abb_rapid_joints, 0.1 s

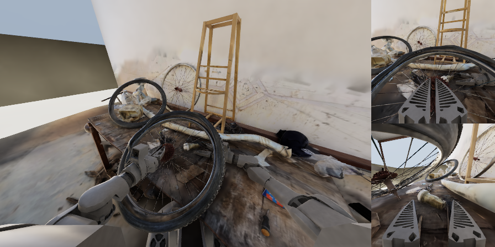R joints -54 -28 -22 -55 32 18 56, 469 -75 31, 53 84 -9, 84 -54 -7, 115. L joints 115 16 -7 -154 -15 33 -8, 321 158 165, 92 -30 -26, -32 -95 -1, 12. Base. Camera -117 26 578, 86 0 -50, 0 -100 0
T_ROB_R: MoveAbsJ [-54.1,-27.6,-22.1,-55.2,32.1,18.1,56.1], vmax, fine, tool0;
T_ROB_R: g_MoveTo 115.5;
T_ROB_L: MoveAbsJ [114.9,16.2,-7.4,-153.6,-15.1,33.0,-7.5], vmax, fine, tool0;
T_ROB_L: g_MoveTo 12.0;
Set_base [0.0,0.0,0.0];

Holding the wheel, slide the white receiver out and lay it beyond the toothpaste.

T_ROB_R: MoveAbsJ [-52.8,-26.5,-23.1,-55.1,30.8,17.1,54.4], vmax, fine, tool0;
T_ROB_R: g_MoveTo 116.4;
T_ROB_L: g_MoveTo 0.0;
